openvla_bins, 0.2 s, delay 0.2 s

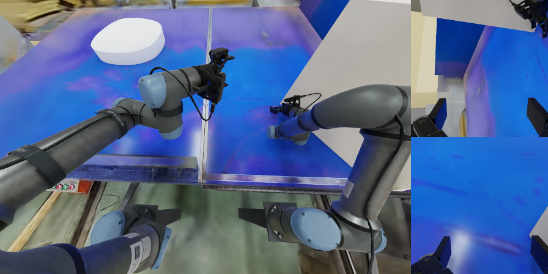R 502 -223 924, -16 -44 88, 96 -28 3, 87. L 88 -241 478, 72 -43 54, -11 70 71, 87. Camera 749, -3 -47 -88

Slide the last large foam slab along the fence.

130 127 129 127 129 128 255 128 128 128 128 128 128 254
